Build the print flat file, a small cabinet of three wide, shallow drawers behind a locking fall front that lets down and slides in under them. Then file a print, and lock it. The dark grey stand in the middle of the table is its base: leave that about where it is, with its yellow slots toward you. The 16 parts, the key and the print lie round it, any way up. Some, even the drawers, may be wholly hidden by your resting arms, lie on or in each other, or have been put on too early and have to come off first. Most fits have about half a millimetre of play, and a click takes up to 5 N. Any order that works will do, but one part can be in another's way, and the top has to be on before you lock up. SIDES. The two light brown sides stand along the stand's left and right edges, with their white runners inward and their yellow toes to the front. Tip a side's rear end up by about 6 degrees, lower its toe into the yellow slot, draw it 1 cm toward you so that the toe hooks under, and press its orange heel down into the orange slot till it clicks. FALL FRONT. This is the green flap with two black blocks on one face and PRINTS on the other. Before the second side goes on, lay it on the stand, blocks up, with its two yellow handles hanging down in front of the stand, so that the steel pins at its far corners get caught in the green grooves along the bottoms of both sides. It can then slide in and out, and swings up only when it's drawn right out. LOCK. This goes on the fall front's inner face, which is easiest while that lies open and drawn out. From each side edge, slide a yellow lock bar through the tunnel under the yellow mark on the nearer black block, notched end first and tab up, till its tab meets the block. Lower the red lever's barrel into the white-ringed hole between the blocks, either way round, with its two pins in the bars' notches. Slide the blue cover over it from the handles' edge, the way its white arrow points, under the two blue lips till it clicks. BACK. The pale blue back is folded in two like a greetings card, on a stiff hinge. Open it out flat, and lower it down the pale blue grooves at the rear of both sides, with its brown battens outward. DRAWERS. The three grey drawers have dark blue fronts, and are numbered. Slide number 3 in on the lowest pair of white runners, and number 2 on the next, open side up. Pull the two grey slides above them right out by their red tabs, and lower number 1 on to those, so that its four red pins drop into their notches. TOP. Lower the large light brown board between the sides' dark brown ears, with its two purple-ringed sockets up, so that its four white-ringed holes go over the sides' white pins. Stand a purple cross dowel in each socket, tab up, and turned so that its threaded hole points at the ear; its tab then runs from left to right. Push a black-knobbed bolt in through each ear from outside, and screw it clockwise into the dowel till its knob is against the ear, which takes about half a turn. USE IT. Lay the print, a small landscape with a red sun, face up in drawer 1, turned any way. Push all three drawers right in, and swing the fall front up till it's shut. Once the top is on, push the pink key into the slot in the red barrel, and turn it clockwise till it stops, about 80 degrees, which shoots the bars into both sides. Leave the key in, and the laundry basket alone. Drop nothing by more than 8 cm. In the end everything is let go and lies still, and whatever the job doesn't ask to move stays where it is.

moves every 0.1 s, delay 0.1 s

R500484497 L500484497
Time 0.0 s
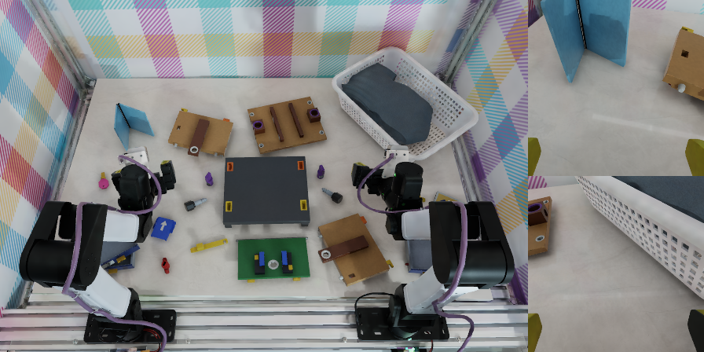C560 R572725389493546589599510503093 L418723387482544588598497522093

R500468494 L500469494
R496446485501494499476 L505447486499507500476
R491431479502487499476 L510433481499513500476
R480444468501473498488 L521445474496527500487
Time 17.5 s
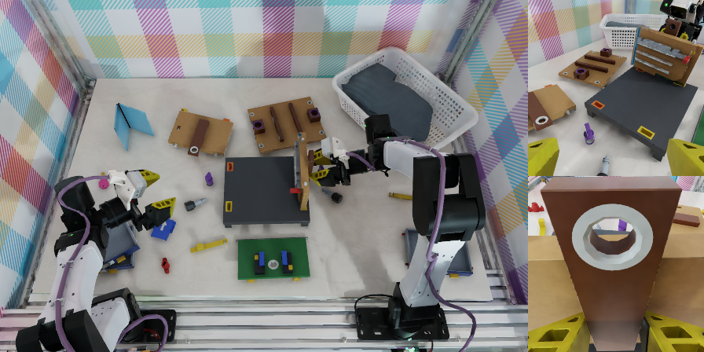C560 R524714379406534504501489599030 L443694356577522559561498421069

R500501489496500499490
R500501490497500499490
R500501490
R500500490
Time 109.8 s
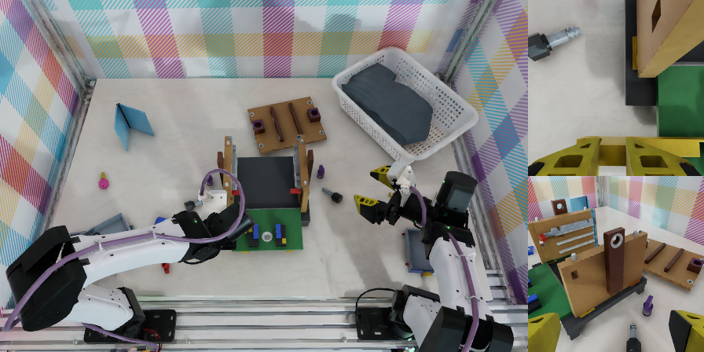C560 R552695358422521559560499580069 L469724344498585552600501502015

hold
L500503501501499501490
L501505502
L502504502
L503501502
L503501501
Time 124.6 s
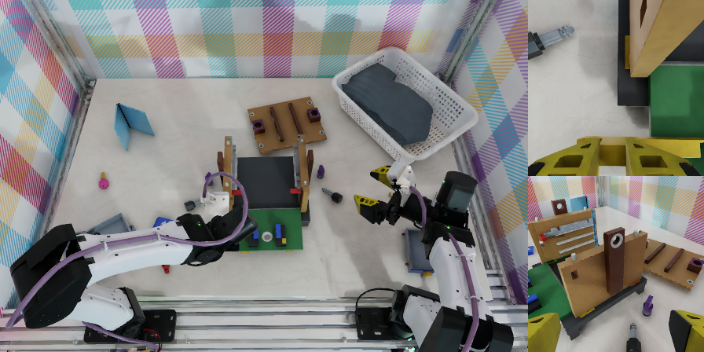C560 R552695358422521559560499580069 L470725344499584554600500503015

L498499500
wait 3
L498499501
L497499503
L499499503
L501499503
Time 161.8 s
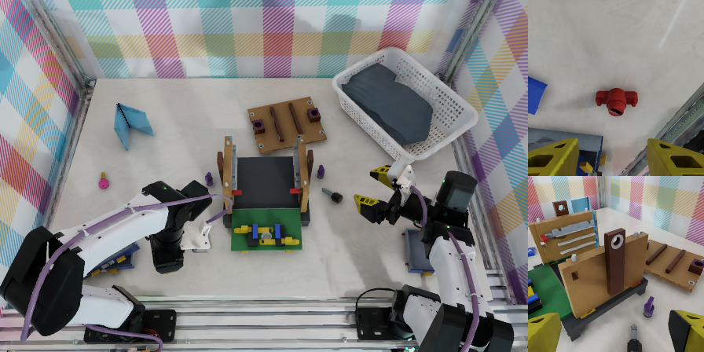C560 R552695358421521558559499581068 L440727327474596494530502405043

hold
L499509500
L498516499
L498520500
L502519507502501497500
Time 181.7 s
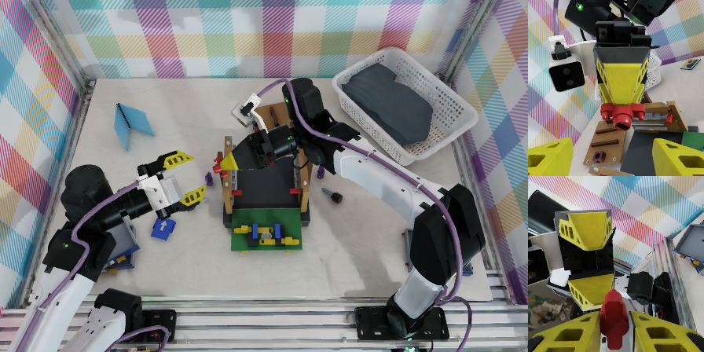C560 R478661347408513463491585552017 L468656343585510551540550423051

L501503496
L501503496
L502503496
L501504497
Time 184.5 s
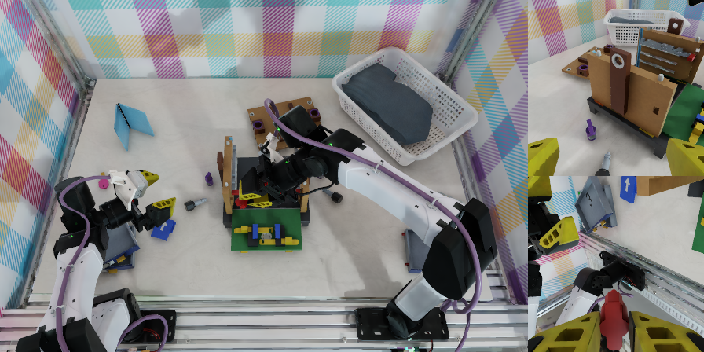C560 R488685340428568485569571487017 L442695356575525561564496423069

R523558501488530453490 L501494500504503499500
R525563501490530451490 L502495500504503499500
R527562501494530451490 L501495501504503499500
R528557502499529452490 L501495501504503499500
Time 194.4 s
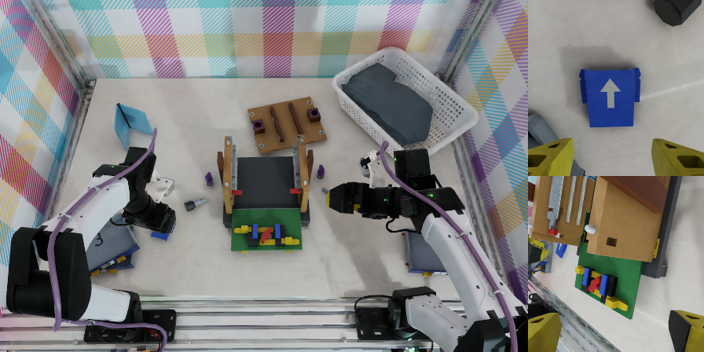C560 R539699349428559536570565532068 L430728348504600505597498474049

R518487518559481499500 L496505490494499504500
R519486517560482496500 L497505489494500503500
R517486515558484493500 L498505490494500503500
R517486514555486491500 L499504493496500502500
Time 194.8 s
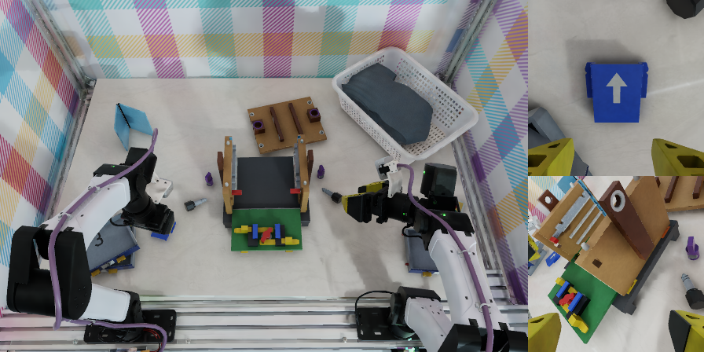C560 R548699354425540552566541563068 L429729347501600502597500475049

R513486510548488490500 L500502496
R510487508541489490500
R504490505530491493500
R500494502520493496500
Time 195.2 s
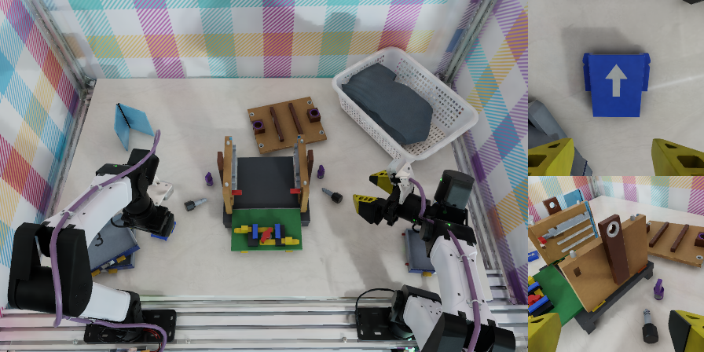C560 R553696358424526560564510577068 L429729346500600500597500475049

R498498501513494498500
R498500500509496499500
R499501500507496499500
R499502500505497500500
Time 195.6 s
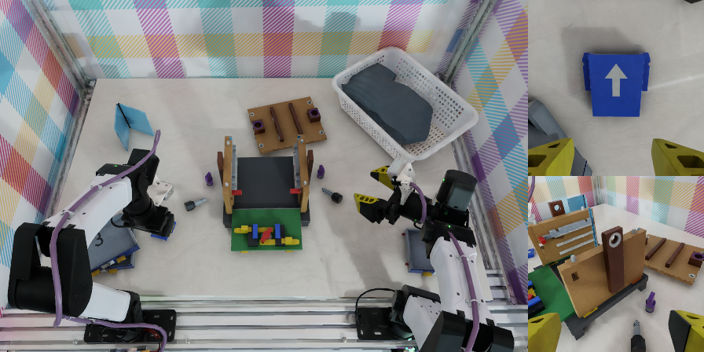C560 R552695358423523559561503579068 L429729345500600500597500475049

R499501501504497500500
R499500501504498500500
R500499501503499499500
hold
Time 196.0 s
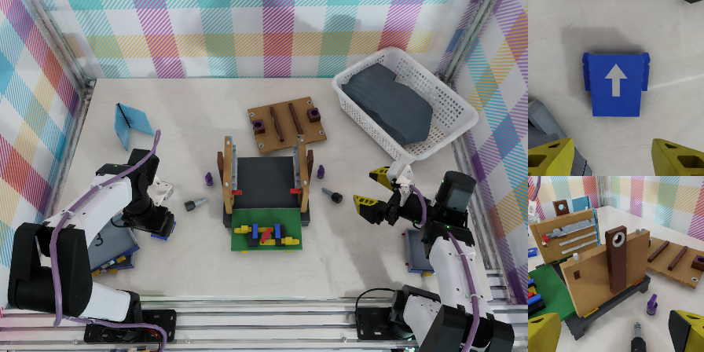C560 R552696358421521558559501580068 L429729345500600500597500475049

hold
hold
hold
L500509500
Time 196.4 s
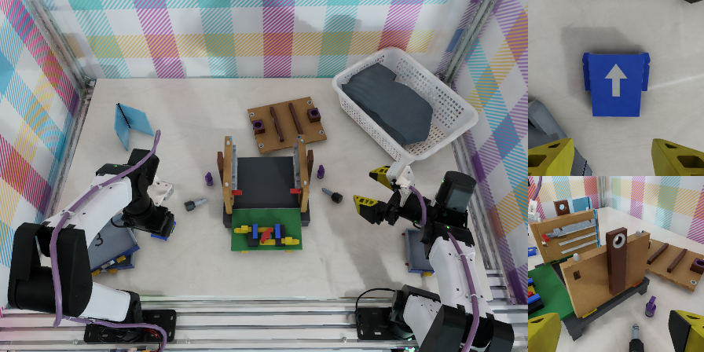C560 R552696358421521558559500581068 L429729345500600500597500475049

L501516500
L501522499500500499500
L501523499
L501518502
L501515504504500498500
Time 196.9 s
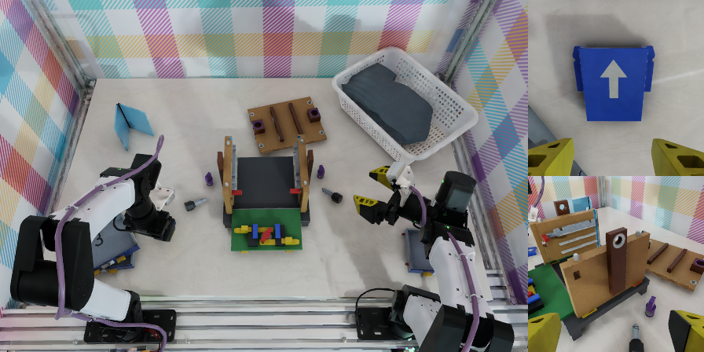C560 R552696358421521558559500581068 L429734344499600497597500475049

L501514504504500498500
L501515503503500498500
L502514503
L502515502
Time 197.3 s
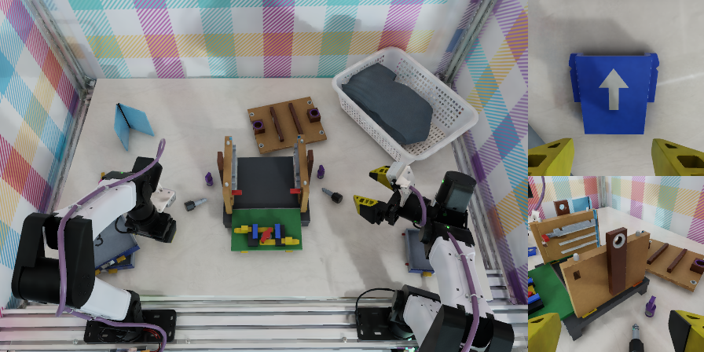C560 R552696358421521558559500581068 L429737344500600498597500475049

L501513502
L501511501
L501508501
L501507501
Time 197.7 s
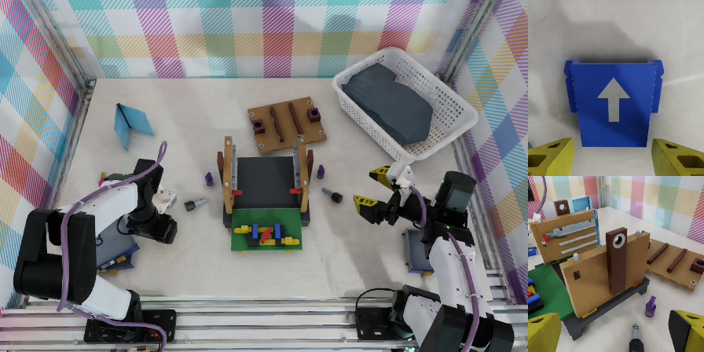C560 R552696358421521558559500581068 L429739345500600499597500475049

L501506500
L501506500
L501506499
L501505500
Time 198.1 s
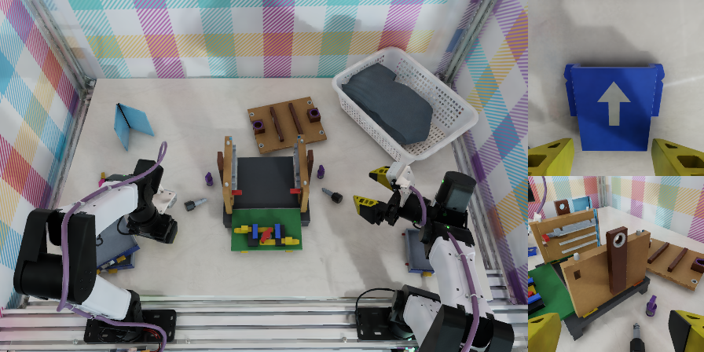C560 R552696357421521558559500581068 L429740345500600499597500475049

L501503500
R501499501
hold
hold
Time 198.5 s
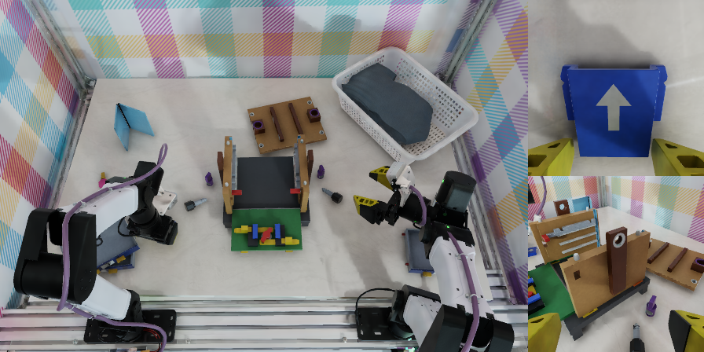C560 R552696358421521558559500580068 L429740345500600500597500475049

hold
hold
hold
hold
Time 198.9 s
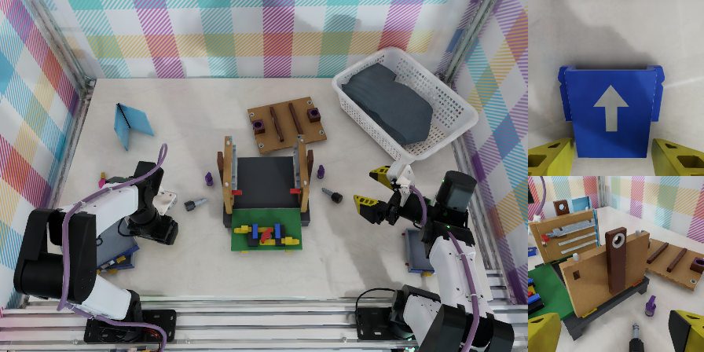C560 R552696358421521558559500580068 L430740345501600500597499475049

hold
L500499500500500500460
L500499500500500500460
L500499500500500500460
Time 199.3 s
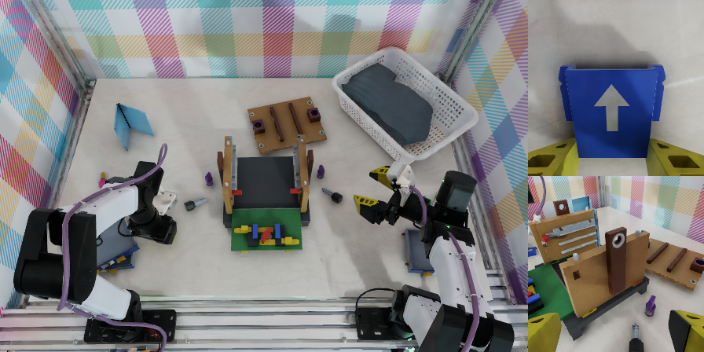C560 R552696358421521558559500580068 L430740345501600500597499475041

L500499501500500500460
L500499501500500500460
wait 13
L500491501
L500483500
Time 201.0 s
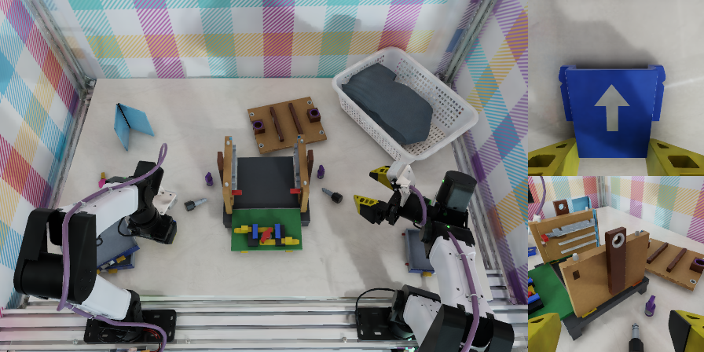C560 R552696358421521558559500580068 L430740345501600501597499475041

L504473497
L506465492
L522460483498497500490
L537460475497494500490
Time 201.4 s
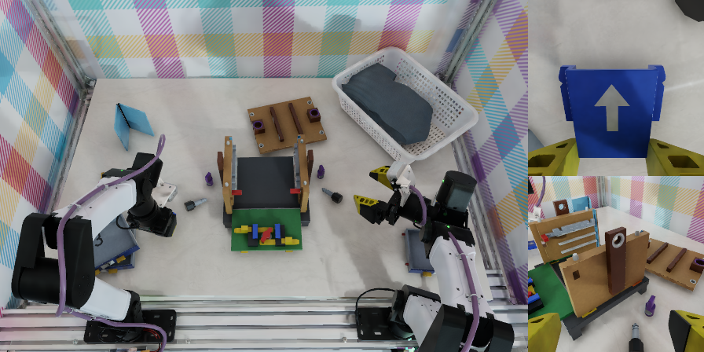C560 R552696358421521558559500580068 L432731348502600504596500474041

L550459467495491501490
L552459464494487501490
L552460464494484502490
L551462464495482502490
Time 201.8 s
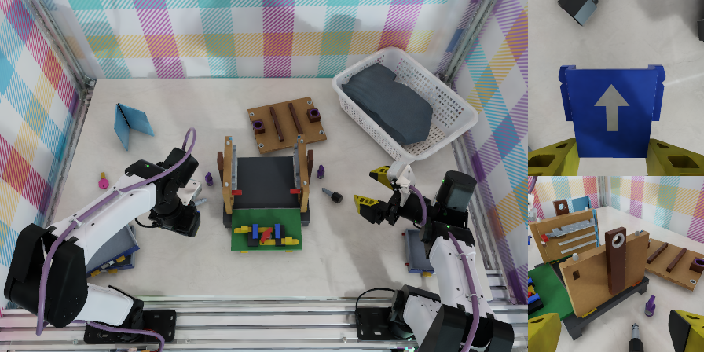C560 R552696358421521558559500580068 L453719342504600503596497473041

L552473464495481503490
L553484464494480504490
L554500466493480506490
L555508468494480506490
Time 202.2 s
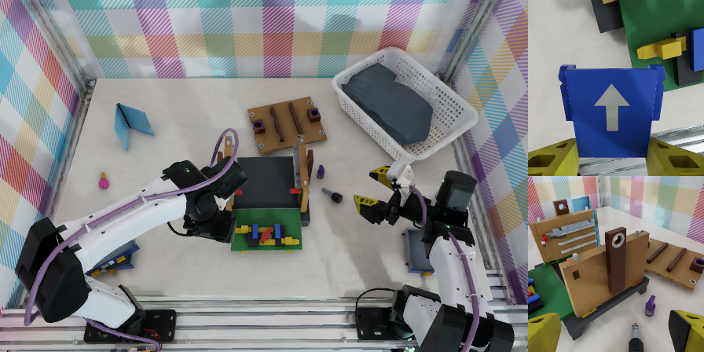C560 R552696358421521558559500580068 L475711332505600501598496481041

L552512473496480505490
L548513476497481503490
L539512482499484502490
L533511488500486501490
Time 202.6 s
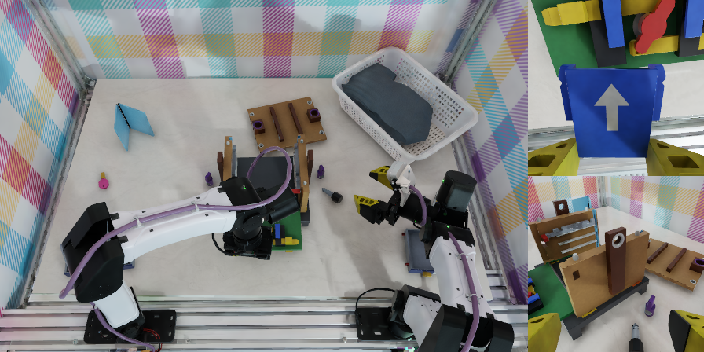C560 R552696358421521558559500580068 L493716323501600497600499492041

L522511495501489500490
L514513500501491500490
L506515503501494500490
L504517504501496500490
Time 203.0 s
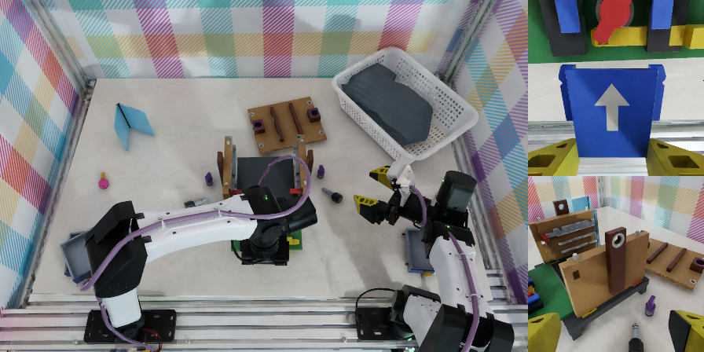C560 R552696358421521558559500580068 L498719322501600497600499499041

L501519504501497501490
L498522503500497502490
L495520501500497503490
L495515500500498503490
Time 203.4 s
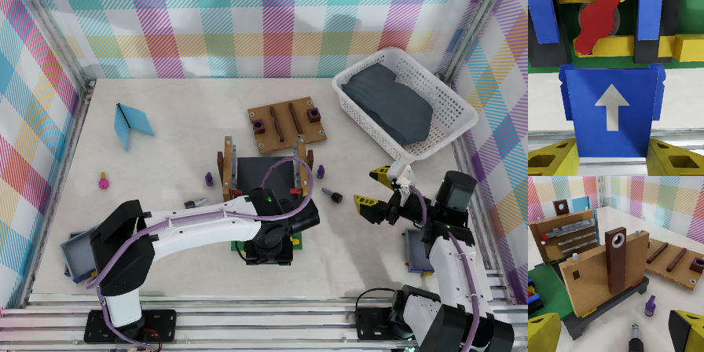C560 R552696358421521558559500580068 L500722323502600498600498499041

L495511500500498502490
L494509500500498502490
L494509499500498503490
L493509499500498503490
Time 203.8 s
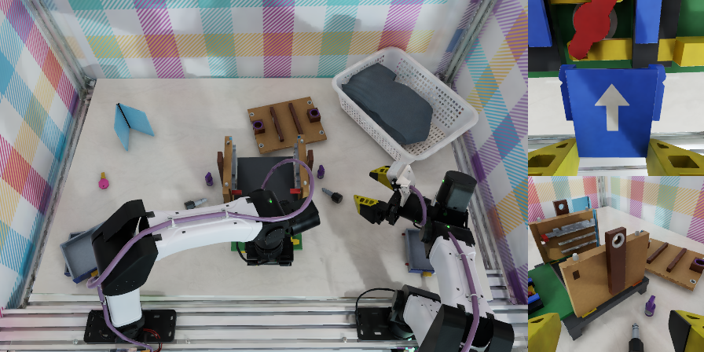C560 R552696358421521558559500580068 L500723323503600498600497499041

L494507499500498503490
L496505500
L498503500
hold
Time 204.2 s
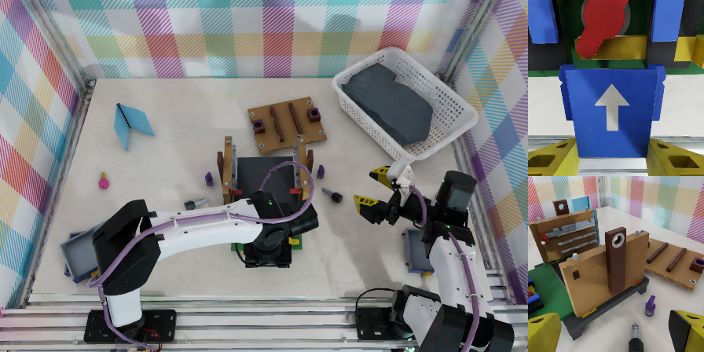C560 R552696358421521558559500580068 L499725323501600497600499501041

hold
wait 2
L499501504
L499503506502499500490
L499504507
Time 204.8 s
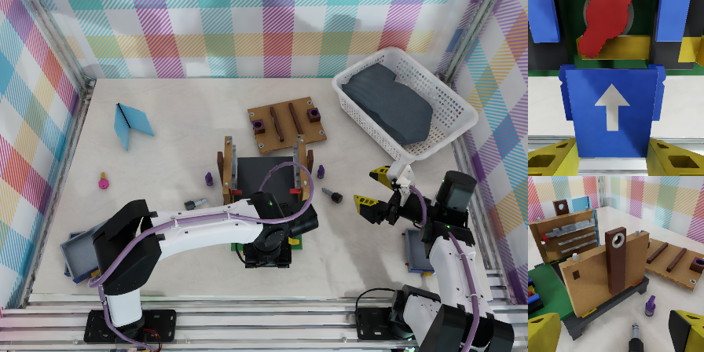C560 R552696358421521558559500580068 L499725322501600497600499502041

L498504508
L497502510
L496501511
L497500511
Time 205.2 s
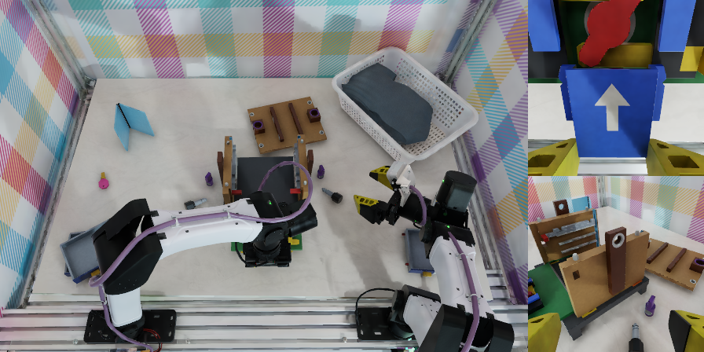C560 R552696358421521558559500580068 L499726324501600498600499503041

L499500510
L502500509
L503499509
L502499511
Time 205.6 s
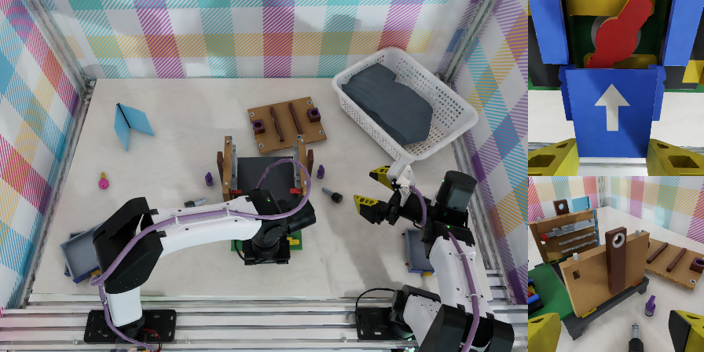C560 R552696358421521558559500580068 L499726325501600498600499504041

L500499511
L499499512
L498499512
L499499512
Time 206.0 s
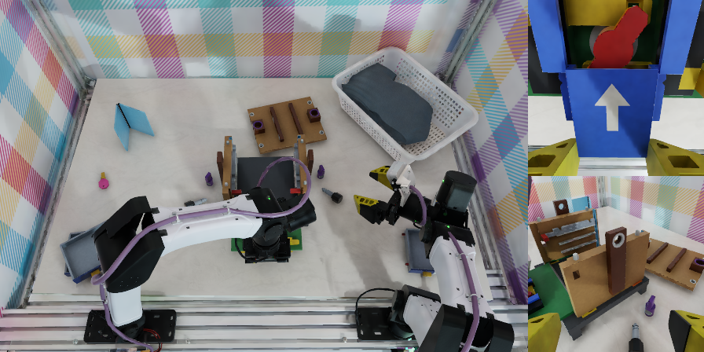C560 R552696358421521558559500580068 L499726326502600498600499504041

L499499512
L500499513
L500499515
L500499514
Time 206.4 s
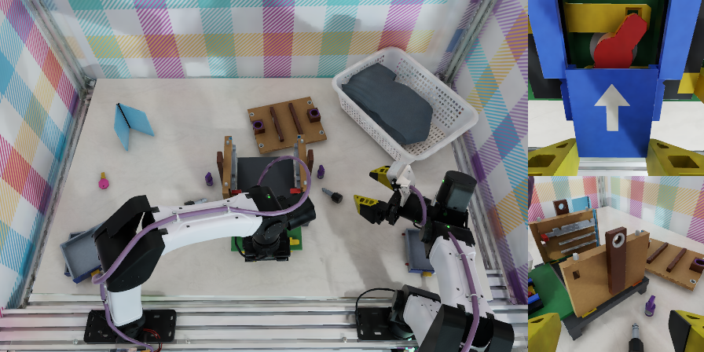C560 R552696358421521558559500580068 L499726327501600498600499503041

L500499513
L500499512
L500499512
L500499511
L500499511
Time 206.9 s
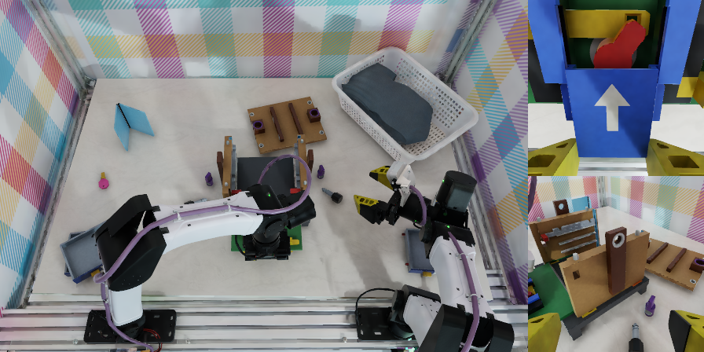C560 R552696358421521558559500580068 L499726327501600497600499503041

L500499510
L500499509
L500500508
L500500508
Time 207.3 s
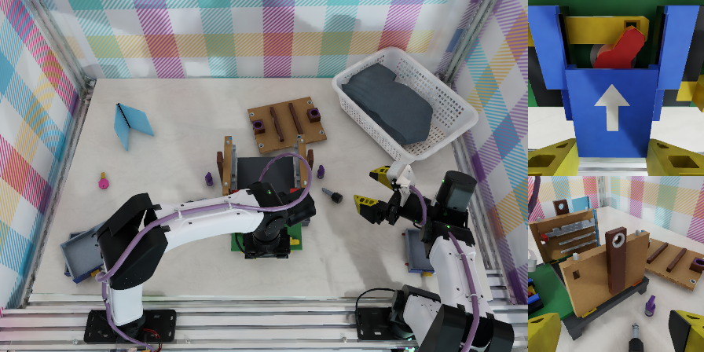C560 R552696358421521558559500580068 L498726328500600496600500502041

L500500507
L499499506
L499500506
L499500505
L499500505
L499500505
L500500505
L500500505
L500500505
L500500504
L500500504
L499500504
L499500504
L499500504
L500500504
L500500504
L500500512
L500500521503499500490
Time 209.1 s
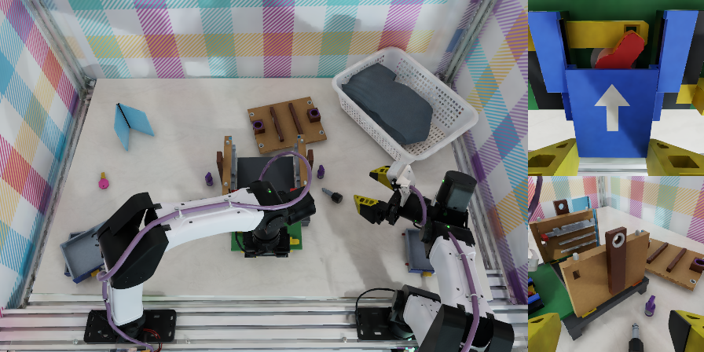C560 R552696358421521558559500580068 L498726329500600497600500502041

L500500526
L499499524
L501498517
L499498517
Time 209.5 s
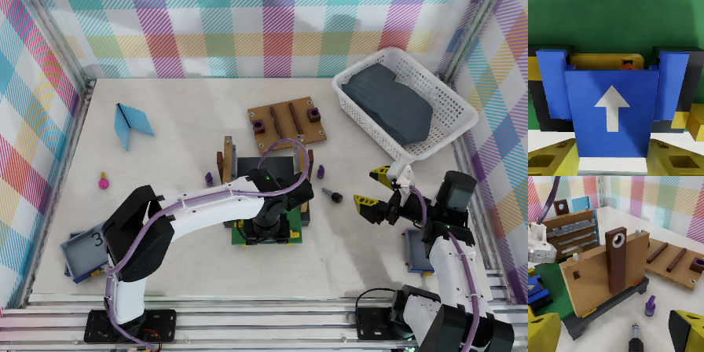C560 R552696358421521558559500580068 L499726338501600499600499505041

L499498517
L499498518
L499498518
L499498518499502501490
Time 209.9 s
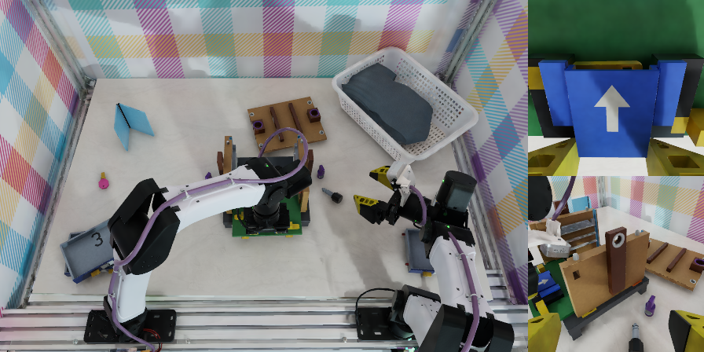C560 R552696358421521558559500580068 L499726345501600499600499504041

L500497516501502501490
L500497513502501500490
L501497506
L502497507504501500490
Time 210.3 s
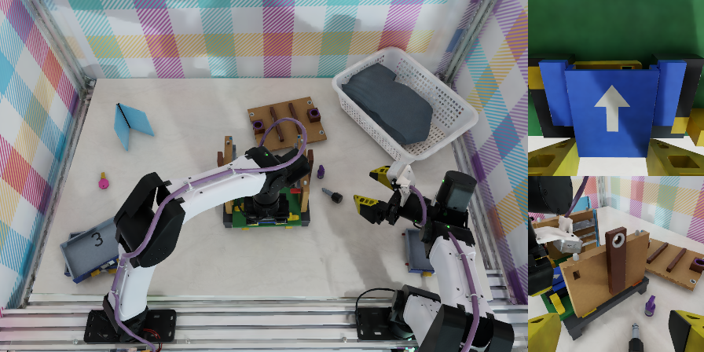C560 R552696358421521558559500580068 L498726349501600499600499504041

L502497510505500499490
L503496512506500499490
L503496515507499499490
L504496518508499499490
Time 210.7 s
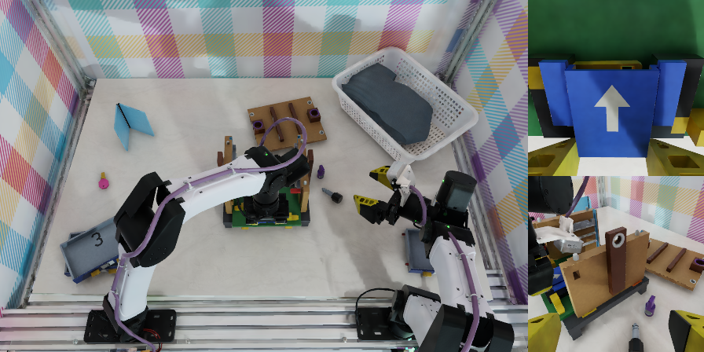C560 R552696358421521558559500580068 L498726349501600499600499503041

L504496521509499498490
L504496520509499498490
L504496520509499498490
L504496520509499498490
L504496520509499498490
L504496520509499498490
L504496520509499498490
L504496520509499498490
L504496520509499498490
L504496520509499498490
L504496520509499498490
L504496520509499498490
L504496520509499498490
L504496520509499498490
L504496520509499498490
L500500500500500500490
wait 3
L500500501500500500514
L500500500500500500506
L500491500500500500505
L504481493
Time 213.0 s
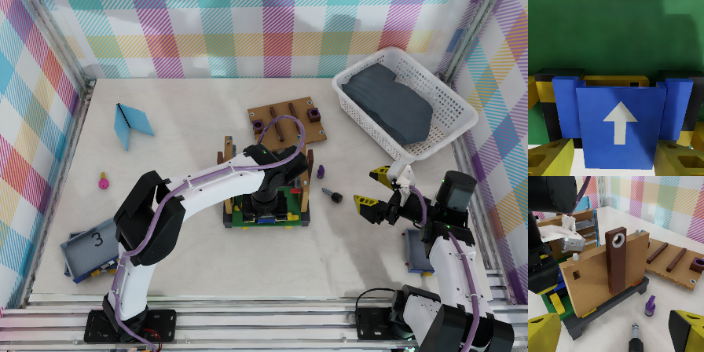C560 R552696358421521558559500580068 L498726351501600500600499504047

L504475492
L504472491
L501480484496502500500
L500487477494503501500
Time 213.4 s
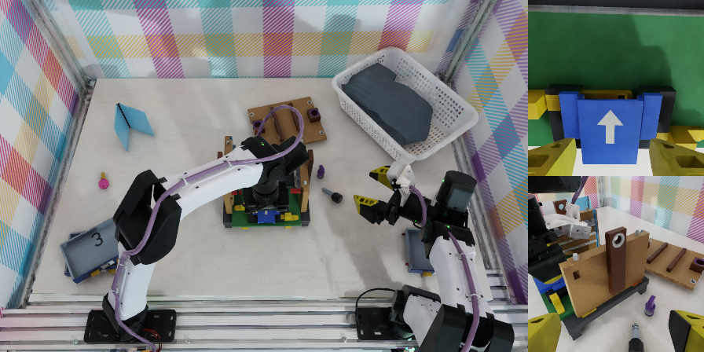C560 R552696358421521558559500580068 L499721356502600505600497506047

L500491475493503501500
L501491476493503500500
L502491476493503500500
L503491476494503500500
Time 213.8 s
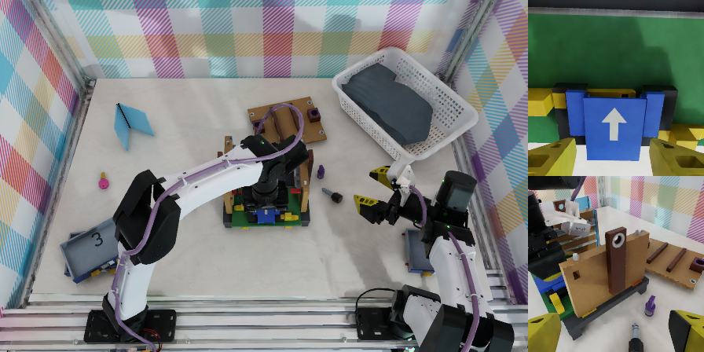C560 R552696358421521558559500580068 L498721355501600504600499506047

L503491479494503499500
L504492482495502498500
L505492487497501497500
L504492493498500497500
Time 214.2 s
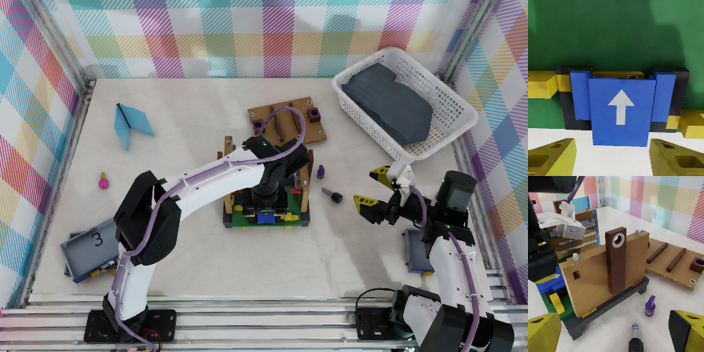C560 R552696358421521558559500580068 L497720351499600500600501503047

L503492497
L502493500
L501496501
hold
